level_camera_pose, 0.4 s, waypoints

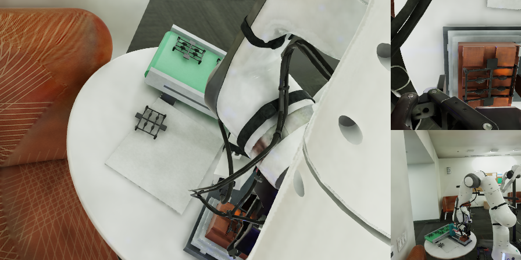R 356 642 426, 0 100 -1, 34 1 94, 86. Camera 702, 30 69 66, 92 -40 0
R589661357500600499534501594086

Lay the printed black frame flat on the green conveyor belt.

R590660359500600500534500594085
